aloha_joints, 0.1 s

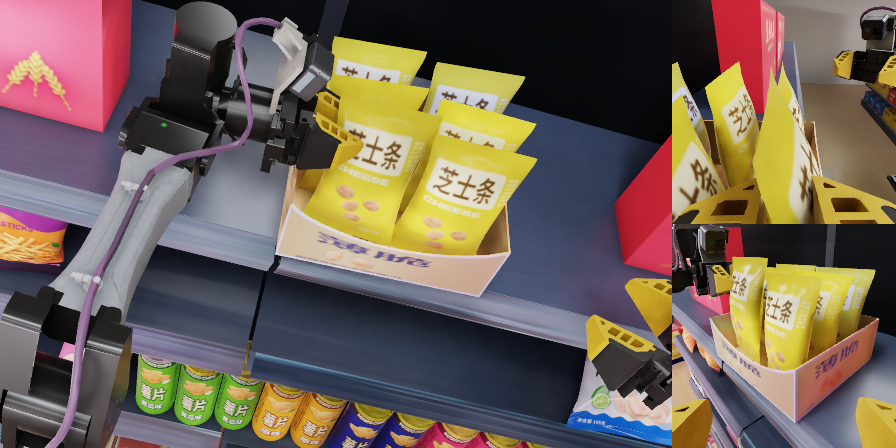R joints -19 56 62 -7 -69 0, 280 -212 428, 65 76 -1, 76 -65 -1, 69. L joints -5 104 103 1 83 -3, 408 80 438, 4 -100 0, -100 -4 4, 18. Camera -174 155 984, 64 -10 -76, 13 -96 24
[-0.082, 1.808, 1.799, 0.023, 1.449, -0.048, 0.19, -0.326, 0.978, 1.090, -0.126, -1.196, 0.001, 0.74]

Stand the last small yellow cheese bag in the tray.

[-0.072, 1.770, 1.715, 0.061, 1.451, -0.033, 0.16, -0.326, 0.978, 1.090, -0.126, -1.196, 0.001, 0.74]
